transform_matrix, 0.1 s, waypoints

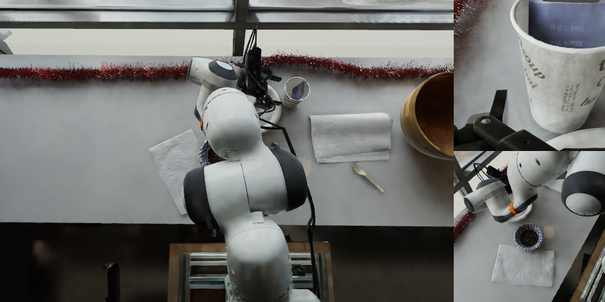R 648 -116 76, -3 -90 -43, -100 4 0, 88. Camera 265 83 940, 19 0 -98, -1 -100 0
matrix: -0.021 -0.999 -0.034 0.648 -0.426 0.040 -0.904 -0.116 0.904 -0.005 -0.427 0.076; gripper: 0.088

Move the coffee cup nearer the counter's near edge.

matrix: -0.014 -0.999 -0.033 0.643 -0.424 0.036 -0.905 -0.137 0.906 0.001 -0.424 0.067
